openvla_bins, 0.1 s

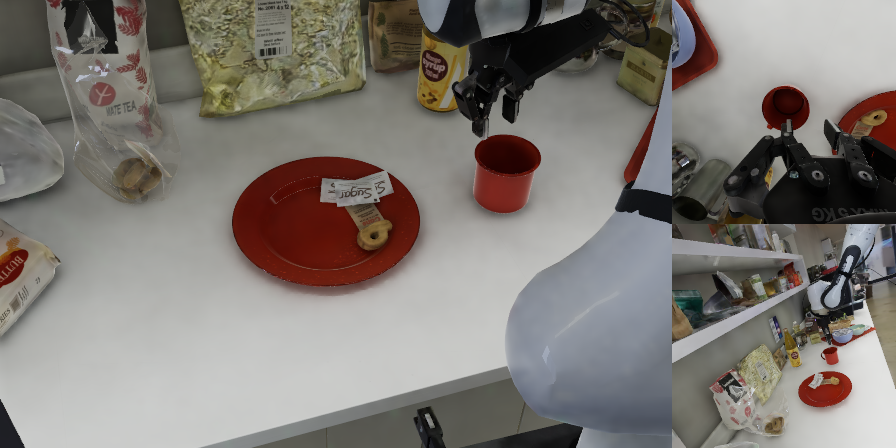R 209 -135 1157, 9 67 74, -80 49 -34, 46. Camera 861, 0 -72 -69

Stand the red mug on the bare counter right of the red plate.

done
